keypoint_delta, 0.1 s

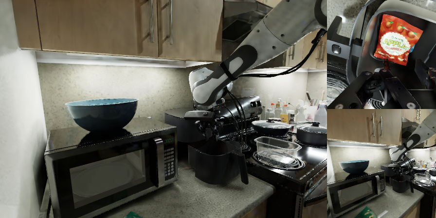R 231 271 758, 25 96 14, -75 10 65, 44. Camera 468, 0 15 99, 100 3 0

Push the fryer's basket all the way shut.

R526479486490504509482504482
